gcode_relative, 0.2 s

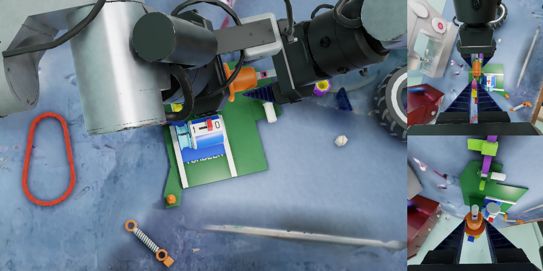R 450 -92 134, 7 57 -82, -93 -26 -25, 45. L 416 -42 255, 33 -41 -85, -94 -25 -25, 13. Camera 155 -2 858, 27 -3 -96, -1 -100 3

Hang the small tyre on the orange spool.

T1 G91 G1 X3.4 Y-18.1 Z17.4 A0.3 B0.5 C-3.6 S45.2
T2 G91 G1 X0.0 Y0.0 Z0.0 A0.0 B0.0 C0.0 S0.0
